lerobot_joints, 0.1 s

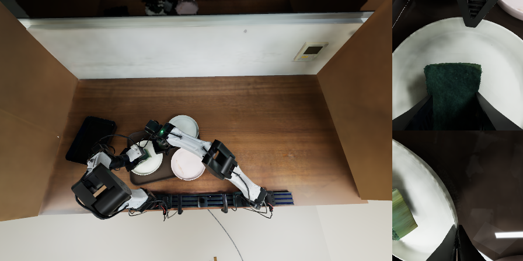R joints 57 139 118 -57 -14 39, 251 209 43, -10 30 -95, 34 -89 -32, 3. L joints 43 91 41 -48 37 105, 217 311 48, 33 -52 -79, -85 -52 -1, 41. Camera 21 32 913, 36 -1 -93, -3 -100 0
{"right_j1.pos": 56.6, "right_j2.pos": 139.2, "right_j3.pos": 117.6, "right_j4.pos": -57.0, "right_j5.pos": -13.9, "right_j6.pos": 38.6, "right_grip.pos": 3, "left_j1.pos": 42.9, "left_j2.pos": 91.2, "left_j3.pos": 41.4, "left_j4.pos": -47.6, "left_j5.pos": 37.1, "left_j6.pos": 105.2, "left_grip.pos": 43}

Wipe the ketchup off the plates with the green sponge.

{"right_j1.pos": 56.5, "right_j2.pos": 138.8, "right_j3.pos": 117.2, "right_j4.pos": -56.8, "right_j5.pos": -14.9, "right_j6.pos": 38.4, "right_grip.pos": 0, "left_j1.pos": 43.9, "left_j2.pos": 83.8, "left_j3.pos": 34.4, "left_j4.pos": -46.9, "left_j5.pos": 36.2, "left_j6.pos": 106.7, "left_grip.pos": 0}
